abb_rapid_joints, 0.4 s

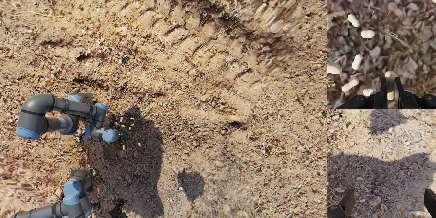R joints -72 -55 -112 -76 83 16, 379 -329 456, 47 3 -88, 1 -100 -2, 87. L joints -104 -82 -145 -39 89 -18, 287 67 90, 7 -5 -100, 5 -100 5, 12. Camera 562 250 1991, 2 0 -100, 100 0 2
T_ROB_R: MoveAbsJ [-71.5,-55.0,-111.8,-76.2,82.9,15.9], vmax, fine, tool0;
T_ROB_R: g_MoveTo 87.2;
T_ROB_L: MoveAbsJ [-103.8,-81.7,-144.6,-39.0,88.6,-17.6], vmax, fine, tool0;
T_ROB_L: g_MoveTo 11.8;

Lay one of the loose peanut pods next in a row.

T_ROB_L: MoveAbsJ [-106.1,-89.7,-134.8,-41.4,88.9,-19.0], vmax, fine, tool0;
T_ROB_L: g_MoveTo 12.3;
